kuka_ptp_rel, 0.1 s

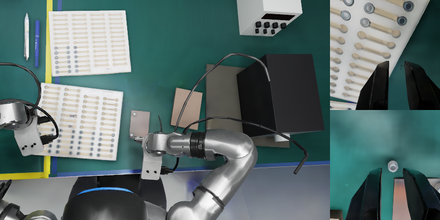R joints -82 -60 100 -33 -22 0 60, 171 -103 33, -2 0 -100, 12 99 0, 18. L joints -103 81 -111 1 19 -44 -48, 246 216 69, 3 3 -100, -25 97 2, 13. Camera 143 -6 846, 17 -18 -97, -4 -98 17

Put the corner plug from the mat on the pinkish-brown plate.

R: PTP_REL {A1 0.04, A2 -0.09, A3 -0.03, A4 -0.29, A5 -0.02, A6 0.03, A7 0.10}
R: GRIP(19.5)
L: PTP_REL {A1 0.36, A2 0.32, A3 0.75, A4 2.64, A5 1.00, A6 -3.07, A7 1.10}
L: GRIP(13.9)
